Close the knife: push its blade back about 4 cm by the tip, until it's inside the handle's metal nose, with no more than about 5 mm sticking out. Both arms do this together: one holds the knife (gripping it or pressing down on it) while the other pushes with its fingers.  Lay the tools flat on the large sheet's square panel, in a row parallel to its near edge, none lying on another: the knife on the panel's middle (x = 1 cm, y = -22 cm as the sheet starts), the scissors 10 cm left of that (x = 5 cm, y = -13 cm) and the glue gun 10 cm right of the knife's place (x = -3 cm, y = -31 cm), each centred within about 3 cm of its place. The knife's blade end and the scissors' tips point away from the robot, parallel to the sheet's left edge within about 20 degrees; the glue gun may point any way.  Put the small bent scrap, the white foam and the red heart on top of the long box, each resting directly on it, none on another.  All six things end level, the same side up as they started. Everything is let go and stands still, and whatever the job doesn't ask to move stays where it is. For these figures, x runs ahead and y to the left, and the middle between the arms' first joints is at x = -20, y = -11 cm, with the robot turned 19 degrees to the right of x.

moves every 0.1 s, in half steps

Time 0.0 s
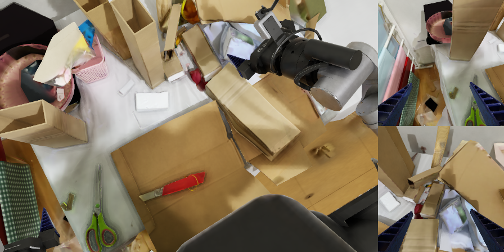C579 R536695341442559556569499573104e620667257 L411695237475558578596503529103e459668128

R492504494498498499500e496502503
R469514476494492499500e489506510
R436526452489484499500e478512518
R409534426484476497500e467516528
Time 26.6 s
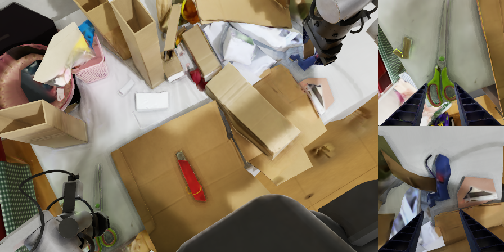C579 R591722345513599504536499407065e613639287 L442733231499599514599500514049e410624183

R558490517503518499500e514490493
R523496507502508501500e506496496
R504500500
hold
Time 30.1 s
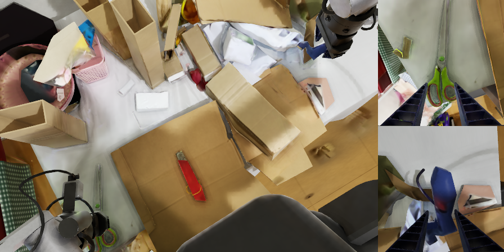C579 R595721346513599505532500405048e615638286 L442733231499599514599500514049e410624183

R474496470500480500490
R462498458500472500490
R456496453500468500490
R453496449499468502490
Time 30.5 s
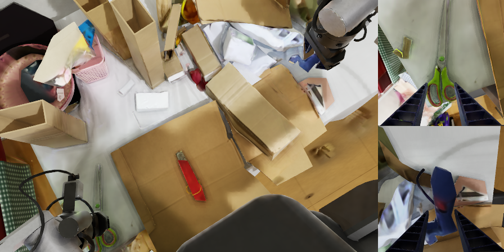C579 R588720337512599507550500413048e619636283 L442733231499599514599500514049e410624183

R452496451500468500490
R453498449500466500490
R454500447500466500490
R457500446500466500490
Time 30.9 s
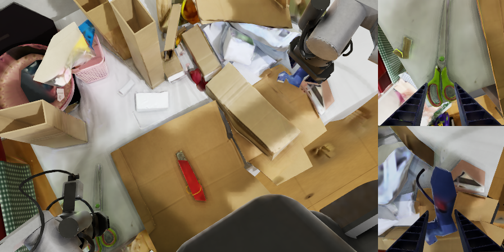C579 R578720327510599510569500428048e621635282 L442733231499599514599500514049e410624183

R455500445500466500490
R455500445500466500490
R455502445500468500490
R457502446500468500490
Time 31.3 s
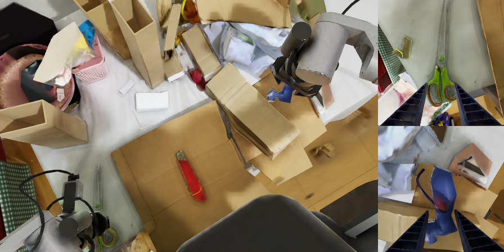C579 R569720316507599512584500446048e621635282 L442733231499599514599500514049e410624183

R452500446500466500490
R452500446500466500490
R451500446499466502490
R453500445497466501490
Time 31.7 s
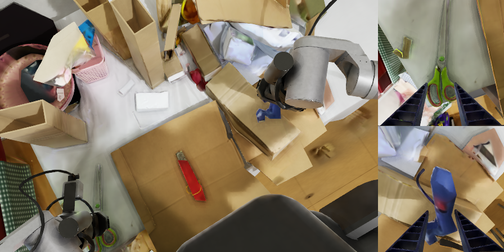C579 R560720305504599513595500468048e619639283 L442733231499599514599500514049e410624183

R452500446500466500490
R452502446500466500490
R453502445500466500490
R452502446500466500490
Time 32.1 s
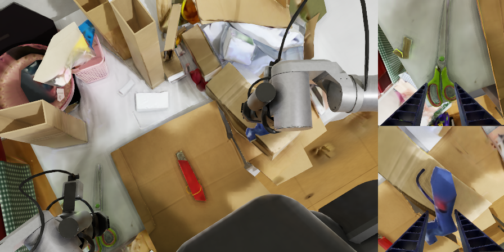C579 R552720296502599514599500488048e614644285 L442733231499599514599500514049e410624183

R452502446499466502490
R452504446499468502490e458512522
R454504447500468500490e452510526
R452506446500466500490
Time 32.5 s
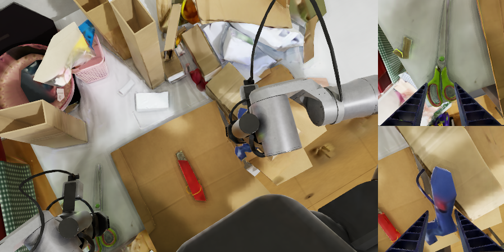C579 R541721284497599514599500515048e604648289 L442733231499599514599500514049e410624183

R453508445500466500490
R454514447500466500490
R456516448500466500490e440508520
R464530454500472500490e448502517
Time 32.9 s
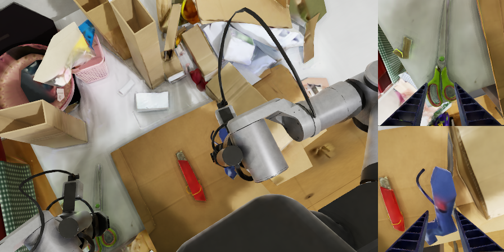C579 R531724273494599513593501537048e594654291 L442733231499599514599500514049e410624183

R470542466500476500490
R486550478498488499490
R494552493
R504540497e496502500
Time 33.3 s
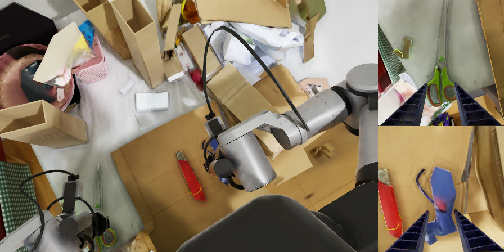C579 R528733270493599513590501544048e590657291 L442733231499599514599500514049e410624183

R503522495e493494506
R500508500501500498519
R500504500500500500519
R498500499500498500515
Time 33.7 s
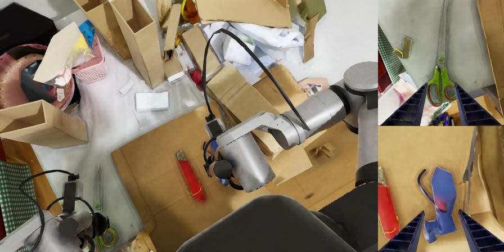C579 R529735270493599513590500544063e589656291 L442733231499599514599500514049e410624183

hold
hold
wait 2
R501484498
R501468498
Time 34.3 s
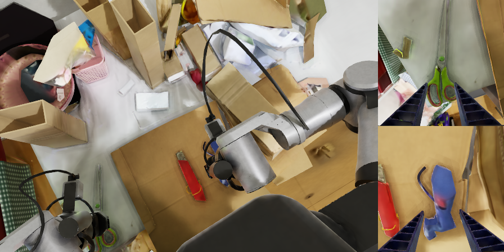C579 R529733269494599512590500545065e588655292 L442733231499599514599500514049e410624183

R496448503501500503525
R496438505501500503525
R496448505502500501528e487460523
R496464505502500501516e488460521
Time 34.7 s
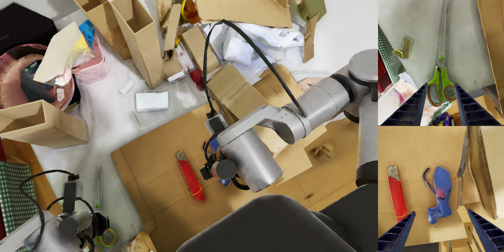C579 R529723270494599512590500544098e587650295 L442733231499599514599500514049e410624183

R496482503502500501508
R498494499
hold
hold
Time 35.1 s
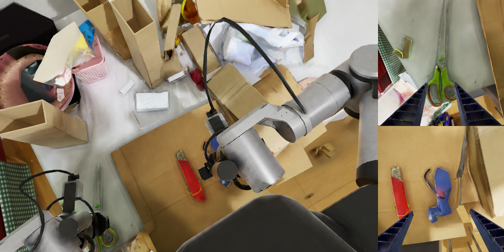C579 R529721270494599513590500544102e586648296 L442733231499599514599500514049e410624183

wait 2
R493502506e498502499
R474508523505504503500e485510499
R445516545514510507500e466520497
R424520561520516509500e447528495
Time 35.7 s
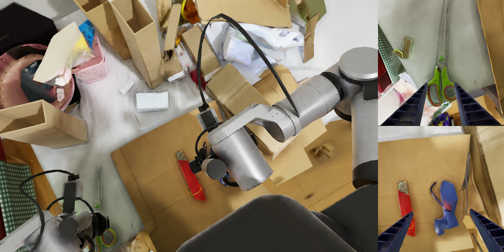C579 R520724276491598520592500540102e581651296 L442733231499599514599500514049e410624183

R414524570525518508500e434532489
R406522577530520507500e422536483
R402520575531522508500e414536475
R406512573534522507500e413532470
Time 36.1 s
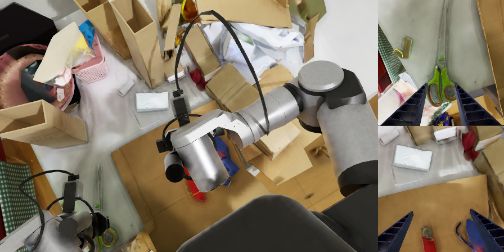C579 R500727292489590543597499526102e564658291 L442733231499599514599500514049e410624183

R412504564535520506500e411526464
R419496554533520505500e415522460
R430490544533518505500e421518456
R444486533531516506500e434512458
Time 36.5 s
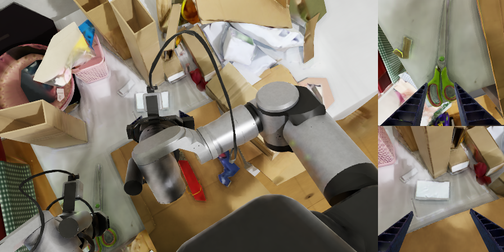C579 R483726302492576565599500513102e547662283 L442733231499599514599500514049e410624183

R457484521525512503500e447508462
R469484514519508502500e459504470
R482490509513506502500e477502483
R497496507e492500494
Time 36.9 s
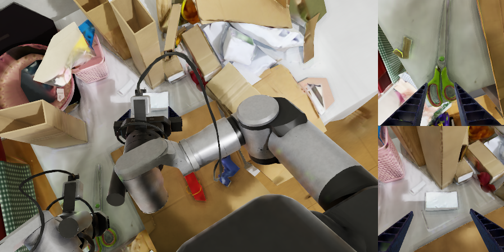C579 R477723305494567574600500507102e540663278 L442733231499599514599500514049e410624183

hold
hold
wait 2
R501520512
R499542521
